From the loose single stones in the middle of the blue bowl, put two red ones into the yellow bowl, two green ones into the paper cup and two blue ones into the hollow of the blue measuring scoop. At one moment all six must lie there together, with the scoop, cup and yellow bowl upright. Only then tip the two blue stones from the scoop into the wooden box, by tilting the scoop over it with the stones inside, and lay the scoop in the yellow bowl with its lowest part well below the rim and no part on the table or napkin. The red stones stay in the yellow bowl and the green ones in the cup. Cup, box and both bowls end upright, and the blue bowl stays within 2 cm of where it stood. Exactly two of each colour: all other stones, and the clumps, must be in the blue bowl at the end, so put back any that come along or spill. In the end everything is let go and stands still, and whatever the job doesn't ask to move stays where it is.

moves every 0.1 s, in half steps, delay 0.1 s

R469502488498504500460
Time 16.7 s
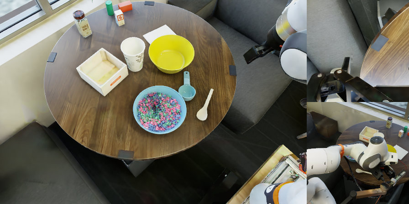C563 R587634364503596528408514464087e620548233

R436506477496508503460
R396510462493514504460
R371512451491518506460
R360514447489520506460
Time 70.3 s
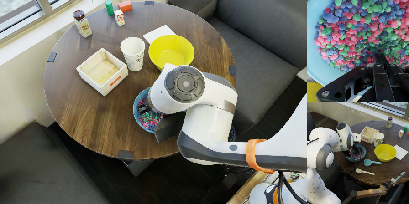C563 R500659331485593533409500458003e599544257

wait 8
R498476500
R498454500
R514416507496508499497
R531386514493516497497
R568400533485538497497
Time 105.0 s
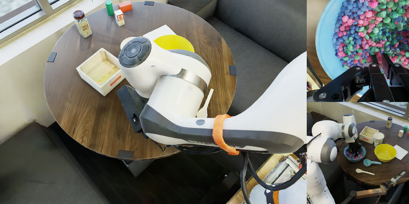C563 R513658327524597510458501591013e590545262

R502504500
hold
hold
R504500499
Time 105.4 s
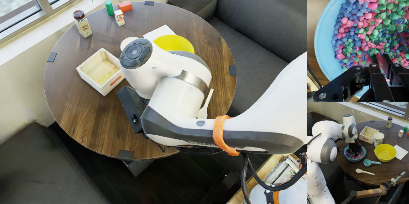C563 R513659327524597510458500591013e590545262

hold
hold
hold
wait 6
R500500500500500500486
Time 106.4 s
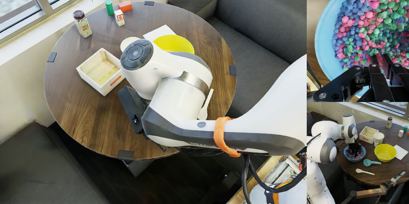C563 R513659327524597511458500591013e590545261

R500500500500500500486
R500500500500500500489
R500500500500500500495
R500500500500500500495
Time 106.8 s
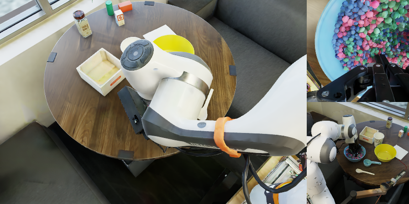C563 R513659326524597511458500591004e590545261

R500500500500500500495
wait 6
R500484502500494502495
R498468502498490502495
R499452504497474505495
R497442505493462507495
R496444501493462507495
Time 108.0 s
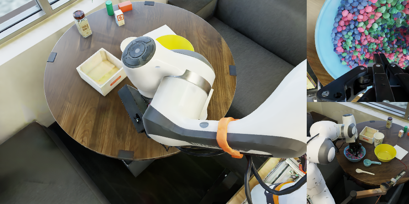C563 R514656328522597512453500588004e591545259

R495452497493466507495
R496470493495476505495
R496484489495484505495
R496494489496490503495
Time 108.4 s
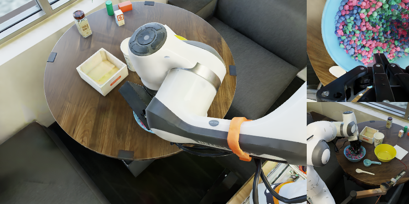C563 R514650329518597514441499581004e594545254

R494498489496494503495
R492498489496494503495
R492498491496494503495
R493496493496496503495
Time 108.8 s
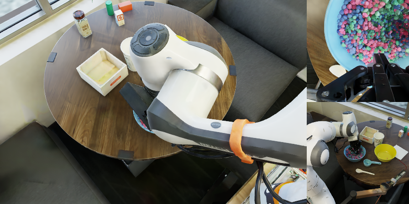C563 R514650329518597514440499580004e594544253

R495496495
R497498496
hold
hold
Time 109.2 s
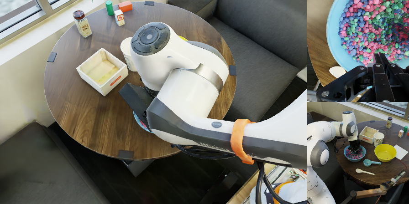C563 R513649328516598513438500579004e594544253

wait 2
R502480510
R502460518
R506452560500494498495
R510452598499492496495
R513466632501488494495
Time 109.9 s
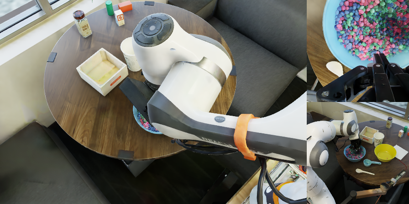C563 R514644333514598515437498577004e595544254

R516484656500488492495
R512500665498488492495
R509508670498486492495
R503510673499486494495
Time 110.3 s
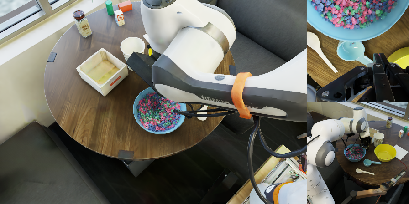C563 R517641351515597517432498574004e593545262

R501510673499486494495
R499512672499486496495
R499514672501486496495
R498540647501488496495
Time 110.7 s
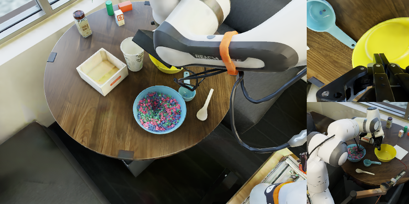C563 R520642374516597519427499568004e590548277

R496562628501490496495
R492582588499494496495
R492592559
R492584538
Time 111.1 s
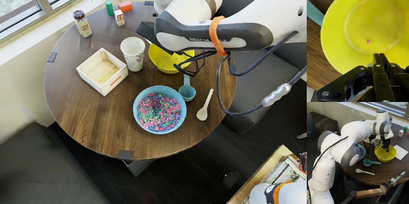C563 R520650389516597519424500565004e588553291

R494572528
R494552522
R495540517
R495524513506504499495
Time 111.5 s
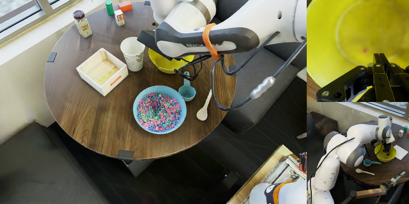C563 R520660392516597518423501563004e586557296

R496514511506504499495
R498508511506504499495
R500508510505504497495
R500508510505504497495
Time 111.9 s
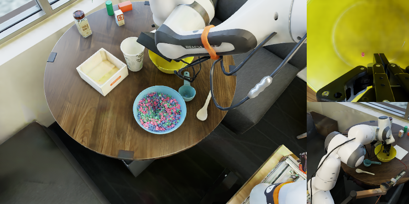C563 R519662392515597518422501563004e586557297

R502508510505504497495
R500508508
R499506506
R499504504
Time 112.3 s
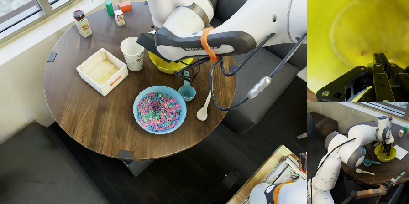C563 R520663393517597520423500564004e586557298

hold
hold
R498496502
R498496502
R498496502
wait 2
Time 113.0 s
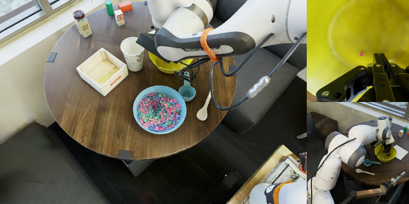C563 R519663394517596520424500565004e586558298

hold
hold
hold
R502502498498500500514
R502502498498500500509
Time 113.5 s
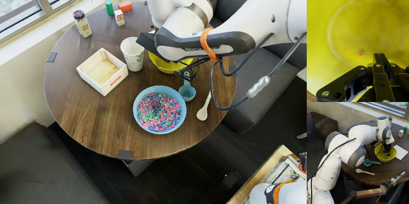C563 R519663394517596520424500565004e586558298

R502502498498500500508
hold
hold
hold
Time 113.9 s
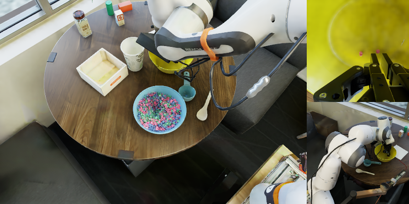C563 R519663394517596520424500565012e586558298

hold
hold
hold
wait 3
R500466500
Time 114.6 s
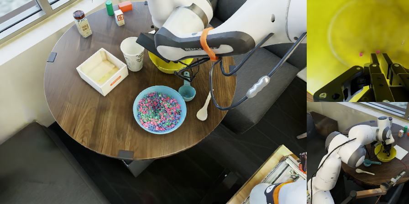C563 R519663393517597520424500565012e586558298

R500432500
R509394486495496503500
R516366470488494509500
R541388430472486522511
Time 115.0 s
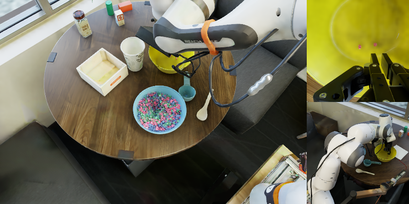C563 R519655393515597517423501564012e587556296

R563418399456480532511
R583460379447474540509
R597488368441472543500
R596504364443472542500
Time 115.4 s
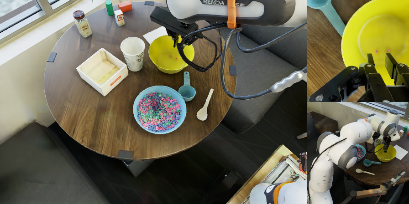C563 R525642380497600493417501556024e592551287

R592510362443472542500
R577520370450476537500
R563530379457480531500
R540544396470486521500
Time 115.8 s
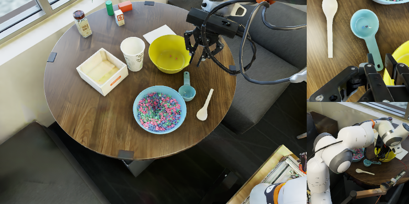C563 R537643362478590462410496543024e597548282

R522556410480492512500
R510556429491498504500
R505554444
R504546460
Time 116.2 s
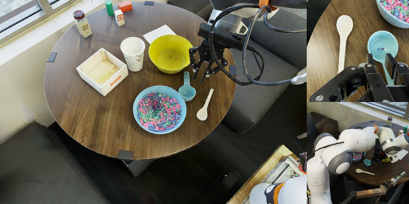C563 R538651350472581448408493538024e598548282

R502538469505502495500
R506526478505504495500
R507516486505504495500
R511510492505504495500
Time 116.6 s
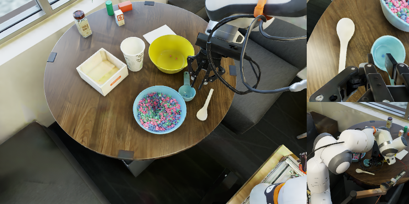C563 R537655347472581448408493538024e598548282

R511508494505504495500
R511508494505504495500
R511508494505504495500
R511508492505504495500
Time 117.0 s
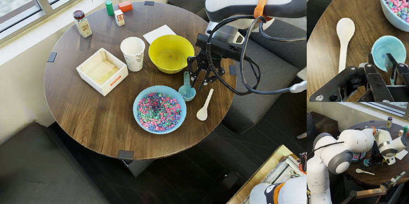C563 R538655347472581449408493538024e598548281

R507504494503502495500
R505502497
hold
hold
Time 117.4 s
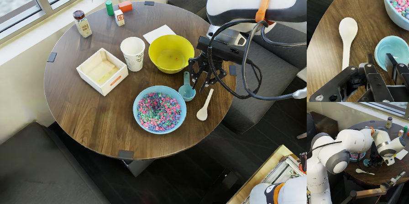C563 R539656346473582450408493538024e598547279

hold
hold
hold
hold
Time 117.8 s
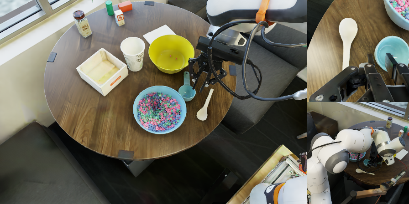C563 R539655345473583450408493539024e598547278

hold
hold
hold
hold
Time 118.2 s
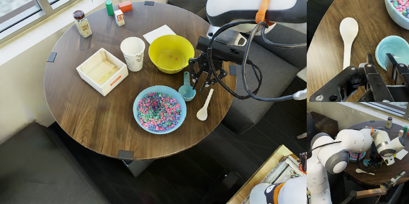C563 R539656345474583450408494539024e598547278

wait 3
R498498502
R498498502
hold
hold
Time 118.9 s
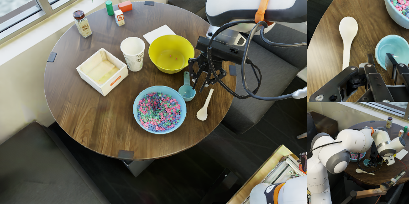C563 R539656346474583450408494539024e598547279

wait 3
R496510493
R491518486
R490526482
R490530480
R492530481
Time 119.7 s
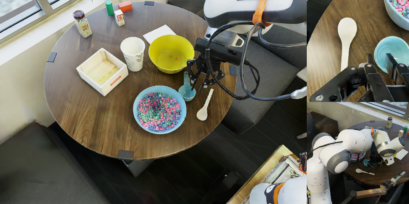C563 R538657345474582450408494538024e597547280

R492528481
R492522483
R493518485
R494512489
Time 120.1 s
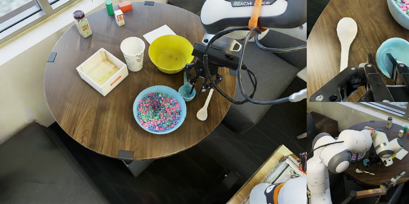C563 R537661343475582449408495538024e597548280

R496510491
R496508491
R496506493
R496506493
R496506493
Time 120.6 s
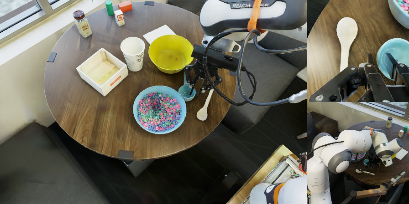C563 R537661343475582449408495538024e597548281

R496504493
R496500493
R499498496
R502496498
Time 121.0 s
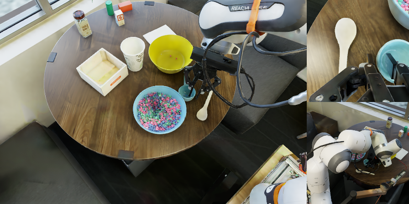C563 R536663342474582450408495539024e597548280

R504494499
R502494500
hold
hold
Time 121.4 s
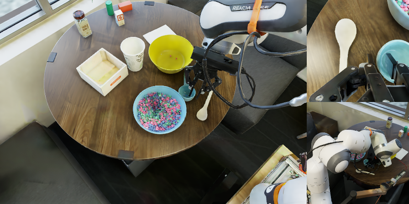C563 R536662342474583450408494539024e597547279

hold
R500502500500500502476
R500502500500500502476
R500502500500500502478
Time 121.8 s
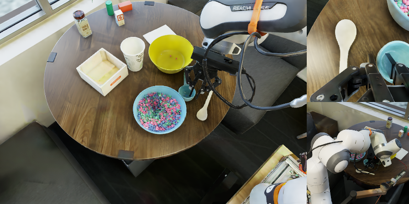C563 R536662342473583450408494539016e597547279

R500502502500500500489
R500500502500500500494
R500500502500500500495
R500500502500500500495
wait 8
R500496500500510500495
R500492498500518500495
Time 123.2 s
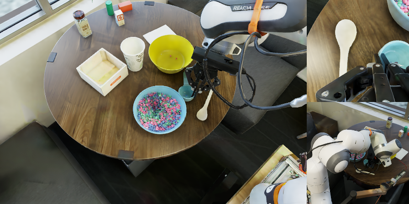C563 R536662342473583451408493540005e597547278

R499482494500536500495
R500474488500550498495
R501452485499556496495
R504432481499556496495
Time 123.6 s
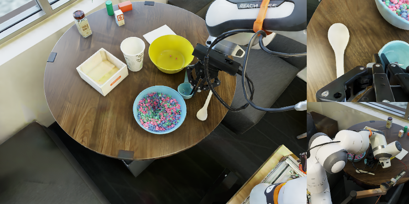C563 R535660343464582455416492553005e597546275

R507396482501540494495
R507370484501526496495
R496352489501512494495
R485346495501504496495
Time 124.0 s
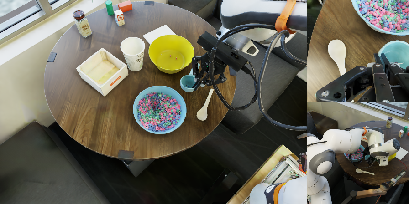C563 R535646342457583464427492567005e598544262

R444380518509490492495
R412422537516480487495
R384470551519472482495
R365504561520468479495
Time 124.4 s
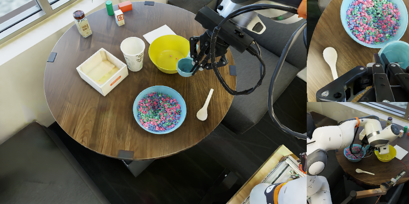C563 R528628345460587470423487563005e598544256

R356524573522468479495
R353530581523468481495
R350530586525468483495
R348526587525470485495
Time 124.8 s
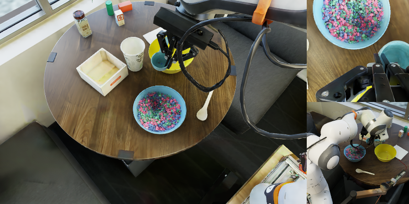C563 R509630352474594478412487546005e594546269

R348524587525470485495
R348522585525472485495
R357520581524474487495
R363520577522476489495
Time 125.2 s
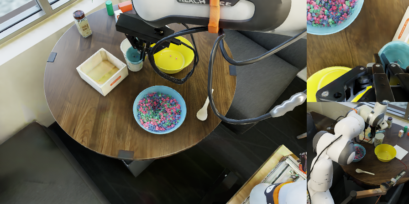C563 R489633362485598490405488528005e586552286

R380518572518480490495
R395518565516484489495
R414514557514488489495
R427512550512490489495
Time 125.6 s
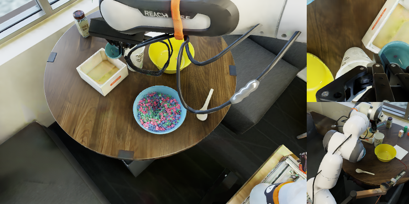C563 R472636371490599500401490513005e576561298

R443508540511494492495
R454506534509496492495
R473504526505498493495
R486502519501500494495
